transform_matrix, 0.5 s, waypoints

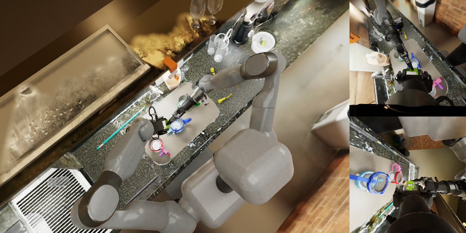R 374 -15 204, -8 94 -33, -12 32 94, 56. L 377 -5 205, 4 -49 -87, -89 37 -25, 48. Camera 132 133 1272, 23 -18 -96, -62 -79 0
right matrix: -0.989 -0.122 -0.079 0.374 -0.115 0.322 0.940 -0.015 -0.089 0.939 -0.333 0.204; gripper: 0.056
left matrix: -0.444 -0.895 0.043 0.377 -0.790 0.369 -0.490 -0.005 0.423 -0.252 -0.871 0.205; gripper: 0.048

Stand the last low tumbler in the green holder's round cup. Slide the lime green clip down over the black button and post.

right matrix: -0.989 -0.121 -0.083 0.372 -0.118 0.323 0.939 -0.006 -0.087 0.939 -0.333 0.202
left matrix: -0.444 -0.895 0.043 0.378 -0.791 0.368 -0.489 -0.005 0.422 -0.251 -0.871 0.205; gripper: 0.004
